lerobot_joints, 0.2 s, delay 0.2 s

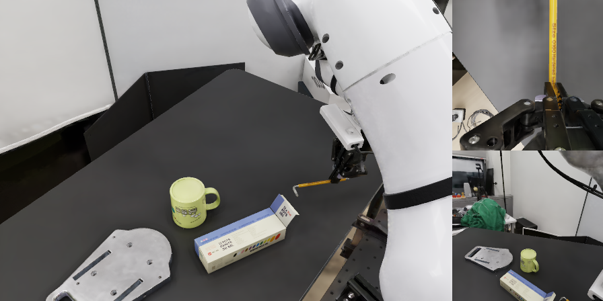R joints -17 52 -42 -118 73 127 16, 291 -415 88, 21 25 -94, 79 -61 1, 7. Camera 58 344 851, 45 -59 -67, -80 -60 0
{"j1.pos": -17.5, "j2.pos": 52.3, "j3.pos": -41.5, "j4.pos": -118.4, "j5.pos": 73.3, "j6.pos": 127.1, "j7.pos": 16.1, "grip.pos": 8}

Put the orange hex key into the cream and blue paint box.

{"j1.pos": -20.6, "j2.pos": 59.6, "j3.pos": -37.7, "j4.pos": -111.9, "j5.pos": 72.8, "j6.pos": 126.1, "j7.pos": 9.0, "grip.pos": 0}
